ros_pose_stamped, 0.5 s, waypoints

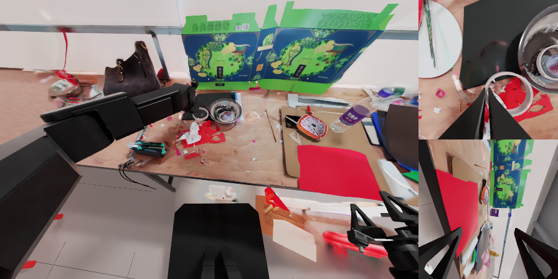R 250 -415 141, 97 -7 -24, 24 -2 97, 95. L 668 115 73, 33 -10 -94, -32 -95 -1, 5. Base. Camera 216 28 566, 50 2 -86, 0 -100 -2
right_pose: {position: {x: 0.2498, y: -0.4152, z: 0.1414}, orientation: {x: 0.577, y: 0.534, z: 0.422, w: 0.451}}
right_gripper: {position: 0.0953}
left_pose: {position: {x: 0.6680, y: 0.1151, z: 0.0734}, orientation: {x: 0.972, y: -0.160, z: 0.173, w: 0.023}}
left_gripper: {position: 0.0047}
base: {forward: 0.0000, left: 0.0000, turn_left: 0.000}

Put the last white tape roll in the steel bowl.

right_pose: {position: {x: 0.2498, y: -0.4154, z: 0.1413}, orientation: {x: 0.577, y: 0.534, z: 0.421, w: 0.452}}
right_gripper: {position: 0.0962}
left_pose: {position: {x: 0.6680, y: 0.0470, z: 0.0939}, orientation: {x: 0.973, y: -0.170, z: 0.146, w: 0.051}}
left_gripper: {position: 0.0000}
base: {forward: 0.0000, left: 0.0000, turn_left: -0.003}
